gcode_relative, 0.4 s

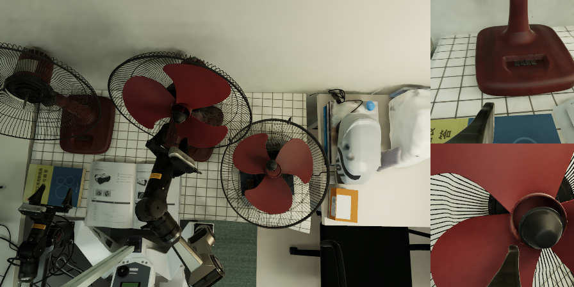R 348 -229 455, 91 -18 -36, -39 -59 -70, 70. L 174 279 148, 94 -10 -32, -12 -99 -4, 100. Camera 210 -347 1213, 15 0 -99, 2 -100 0

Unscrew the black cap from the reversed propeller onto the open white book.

T1 G91 G1 X39.0 Y-3.7 Z-12.0 A-0.4 B-0.6 C-0.3 S69.6
